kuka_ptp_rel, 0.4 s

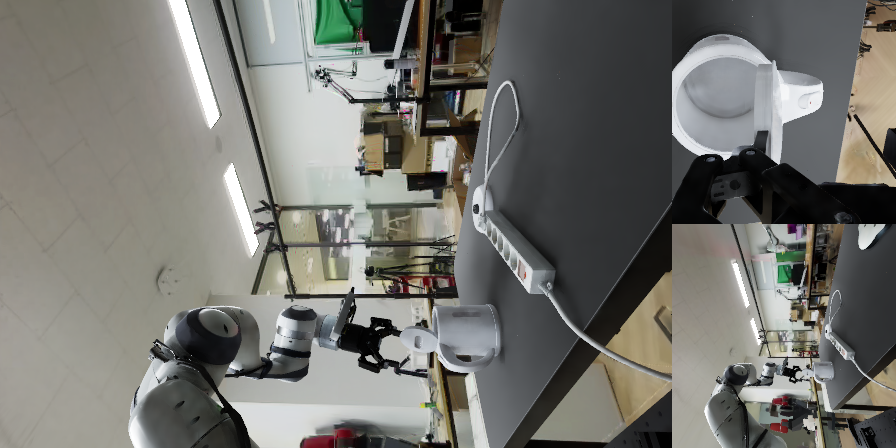R joints -24 39 68 -102 -27 105 -40, 470 336 244, -25 -2 -97, -97 -4 25, 84. Camera -25 -579 300, 73 68 11, 7 9 -99

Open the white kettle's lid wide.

PTP_REL {A1 1.07, A2 0.22, A3 -0.60, A4 2.86, A5 -0.38, A6 -1.55, A7 -1.32}
GRIP(84.9)
